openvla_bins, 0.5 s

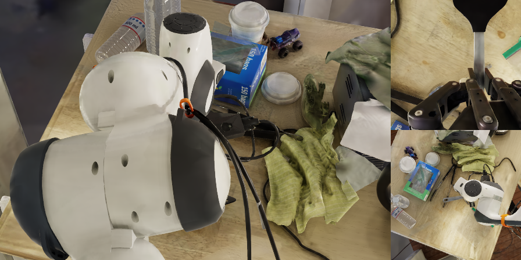R -9 49 1297, 2 64 77, -96 22 -15, 16. Camera 1134, 0 -62 -79

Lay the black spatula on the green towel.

166 157 106 128 156 165 1
